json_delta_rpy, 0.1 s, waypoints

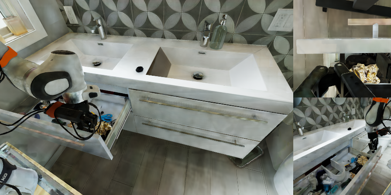R 286 -65 -88, -25 -5 -97, -19 98 -1, 51. Camera 125 -499 450, 60 37 -71, 48 -88 -6

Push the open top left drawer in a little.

{"arm": {"position": {"x": 9.7, "y": 5.0, "z": 20.0}, "rotation": {"roll": 0.0, "pitch": 0.4, "yaw": 0.0}}}
